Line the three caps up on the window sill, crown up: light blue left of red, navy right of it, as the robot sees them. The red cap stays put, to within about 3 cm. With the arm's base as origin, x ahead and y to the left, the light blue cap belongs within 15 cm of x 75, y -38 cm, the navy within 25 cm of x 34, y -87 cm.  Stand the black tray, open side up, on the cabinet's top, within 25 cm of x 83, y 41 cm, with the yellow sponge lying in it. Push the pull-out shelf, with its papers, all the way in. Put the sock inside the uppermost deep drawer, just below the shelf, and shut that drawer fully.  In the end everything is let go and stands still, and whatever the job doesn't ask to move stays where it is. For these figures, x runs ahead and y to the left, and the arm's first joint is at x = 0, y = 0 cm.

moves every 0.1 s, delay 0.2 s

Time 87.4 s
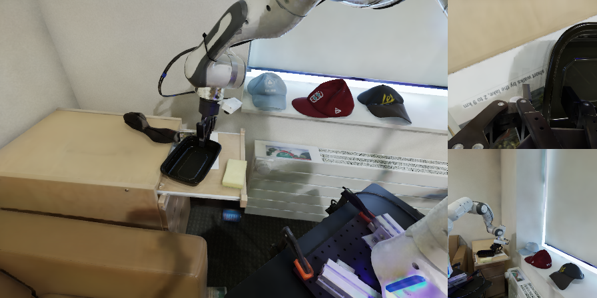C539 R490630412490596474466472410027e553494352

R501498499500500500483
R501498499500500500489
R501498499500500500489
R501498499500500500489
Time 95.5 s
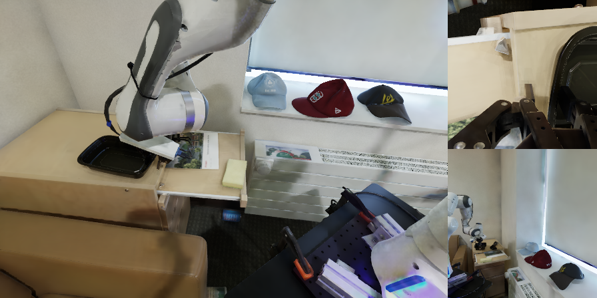C539 R452622374474597505405474519041e533480320

R529443501500500499535
R538449500500500497526
R545463501500500496517
R548475502501499495508
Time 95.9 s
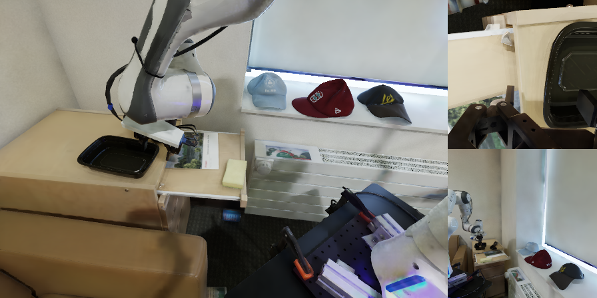C539 R457610374475597505405474520078e539471317

R548485503501499495500
R547490504502499495500
R545491505502499495500
R544490506502499495500
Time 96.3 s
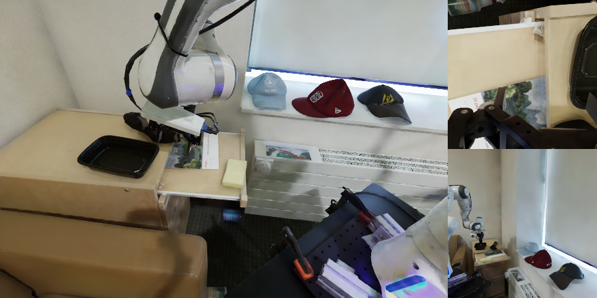C539 R472606375480598505404480520086e545464315

R543489506502498496500
R543488506502498496500
R542488507502498496500
R542488507502499496500
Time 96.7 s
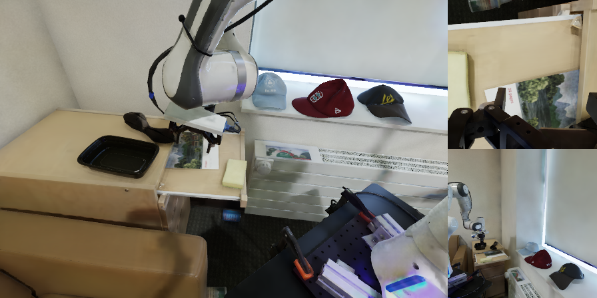C539 R487606375486599505403486519086e550460314

R542488508502499496500
R542488508502499496500
R541488508502498496500
R540488507502498496500
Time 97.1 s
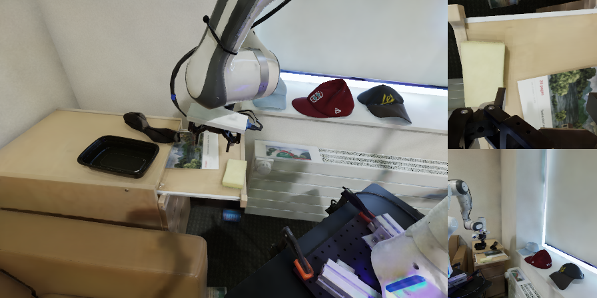C539 R501606376492600505402491519086e554456313

R526489506502498498500
R521494505502499498500
R517499505502499498500
R516502507502498498500
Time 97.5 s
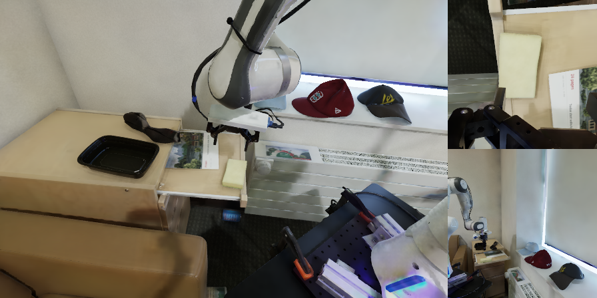C539 R513606376496600505402496519086e558454312

R510500508503498498500
R503502510503498499500
R498504511504499499500
R495507511504499500500
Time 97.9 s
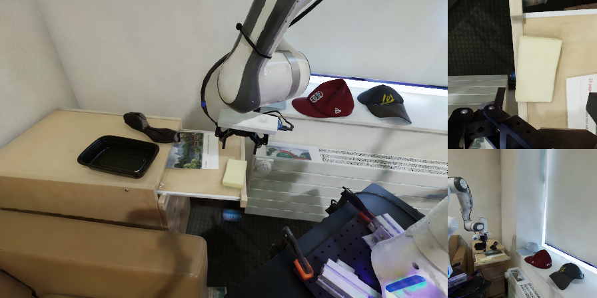C539 R519608375500600503402499518086e558454312

R494509512504499499500
R494510513504499499500
R493511513504499499500
R492510514505499500500
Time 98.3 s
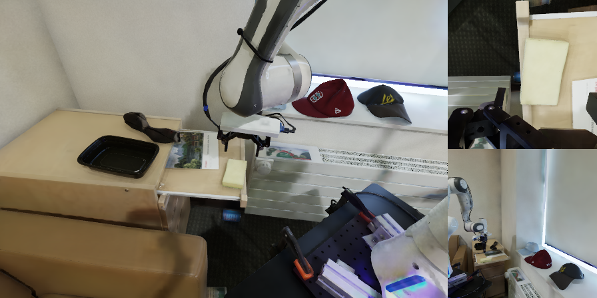C539 R521610374501600503402501518086e557454313

R491509514505499500500
R489507514504500501500
R488504513504500501500
R487502514504500501500
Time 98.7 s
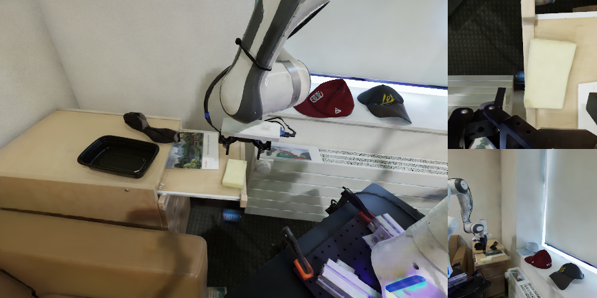C539 R522612374503600504401502517086e556456313

R487500514504500502500
R487500514504500502500
R487500514504500502500
R489501512
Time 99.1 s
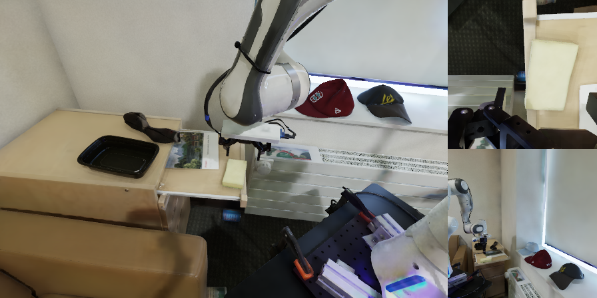C539 R521613374503600505401502517086e555456314

R491502509
R495502506
R498501504
hold
